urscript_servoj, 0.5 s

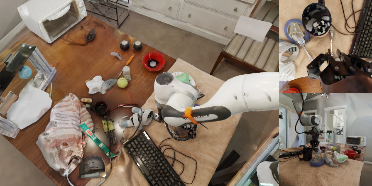R joints 20 28 1 -110 2 130 15, 544 213 72, -16 -1 -99, -7 100 0, 32. Camera 359 546 1046, 35 -30 -89, -65 -76 0
servoj([0.3477, 0.4945, 0.0090, -1.9281, 0.0402, 2.2717, 0.2625])
rq_move(162)

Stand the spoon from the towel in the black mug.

servoj([0.3469, 0.5748, 0.0114, -1.9400, 0.0405, 2.3878, 0.2568])
rq_move(164)
